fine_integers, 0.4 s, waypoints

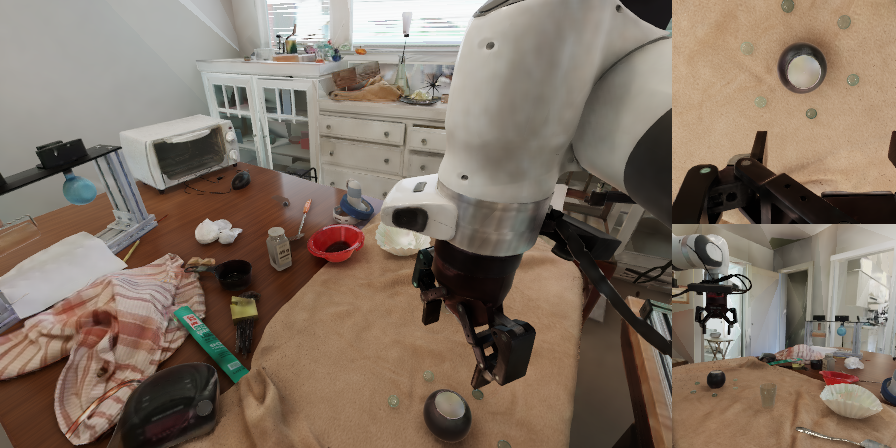R 406 249 200, 0 0 -100, -79 62 0, 87. Camera 387 525 529, 45 -72 -52, -86 -52 -3
40617,24882,19965,-13729,28215,-41,8738

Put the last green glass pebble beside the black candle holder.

40611,24998,19855,-13737,28224,-32,8761
